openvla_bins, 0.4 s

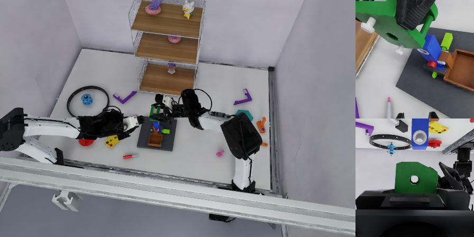R -106 -30 1220, -96 1 26, -13 85 -51, 53. L -186 26 1234, 60 -11 79, 30 95 -9, 21. Camera 1202, 1 -54 -84

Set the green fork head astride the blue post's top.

127 128 128 128 127 129 30 128 128 128 128 128 128 56
